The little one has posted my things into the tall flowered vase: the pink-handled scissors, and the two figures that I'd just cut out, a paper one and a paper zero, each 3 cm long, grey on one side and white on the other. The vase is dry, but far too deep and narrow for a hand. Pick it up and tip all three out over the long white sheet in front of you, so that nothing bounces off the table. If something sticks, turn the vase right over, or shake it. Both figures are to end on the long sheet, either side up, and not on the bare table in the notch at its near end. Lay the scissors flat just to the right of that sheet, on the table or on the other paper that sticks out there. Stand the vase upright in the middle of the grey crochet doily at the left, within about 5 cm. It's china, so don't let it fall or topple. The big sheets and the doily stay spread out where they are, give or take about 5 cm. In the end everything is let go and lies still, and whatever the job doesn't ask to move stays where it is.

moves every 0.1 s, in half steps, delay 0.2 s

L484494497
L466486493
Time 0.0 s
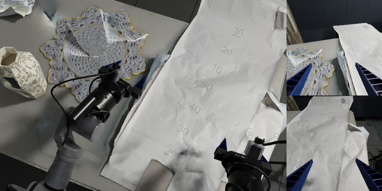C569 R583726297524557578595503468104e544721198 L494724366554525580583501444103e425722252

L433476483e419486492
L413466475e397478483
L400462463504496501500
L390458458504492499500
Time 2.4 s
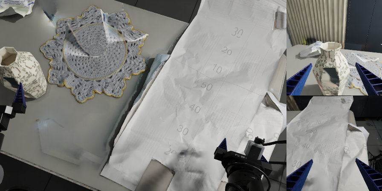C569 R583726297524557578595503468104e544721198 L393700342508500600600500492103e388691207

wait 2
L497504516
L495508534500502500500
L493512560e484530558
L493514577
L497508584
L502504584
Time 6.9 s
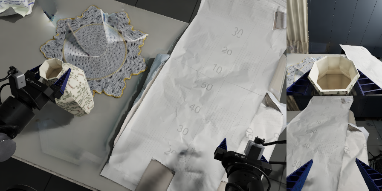C569 R583726297524557578595503468104e544721198 L450688348563503578576478439071e375688235

L623474451493538486490e513530550
L625470450492538484490
L623476451490538484490
L622480449488538485490e524526576
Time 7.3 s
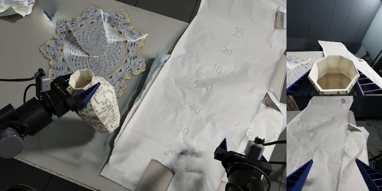C569 R583726297524557578595503468104e544721198 L472687338580503560558467425071e375688245

L621482452487536488490
L621482452487536488490
L620484450485536488490e554532589
L618486450483536489490
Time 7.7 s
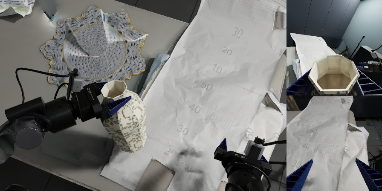C569 R583726297524557578595503468104e544721198 L500688325595502532530452417071e382693263

L615486454484536491490
L610486457482534491490
L592484466485526493490
L577484471487522494490
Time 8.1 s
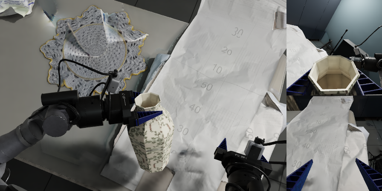C569 R583726297524557578595503468104e544721198 L521690316600502509509442419071e394698276

L553484482490516497490
L537482489494510496490
L518480498496504495490e522508507
L508480499
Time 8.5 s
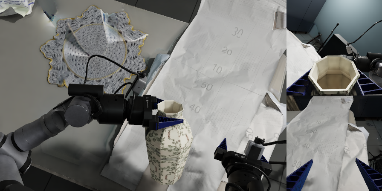C569 R583726297524557578595503468104e544721198 L533691311600502496498435424071e405701284

L502478506
L502478506
L501478504
L501478504
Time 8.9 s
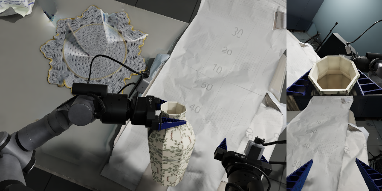C569 R583726297524557578595503468104e544721198 L533691311600502496498435424071e406702284

L501484502
L501490502
L502494499
L500496500
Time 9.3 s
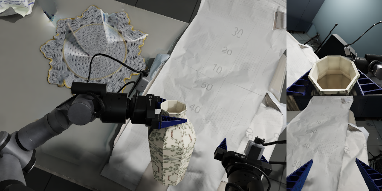C569 R583726297524557578595503468104e544721198 L533688311600500496498435424071e406702285

hold
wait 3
L499508498494500500490
L500514494485500501490
L499530496471500502490
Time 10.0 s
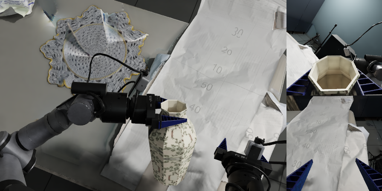C569 R583726297524557578595503468104e544721198 L533688311600500496497433426071e407702284

L500540500460500501490
L499548503456500502490
L498548501455500505490
L500552500453500504490
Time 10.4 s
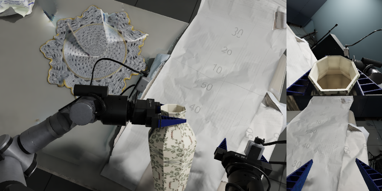C569 R583726297524557578595503468104e544721198 L533695311600499496498415448071e407705281

L499554498450500503490
L500558500444500505490
L500556500442500503490
L499552498441500501490e517524475
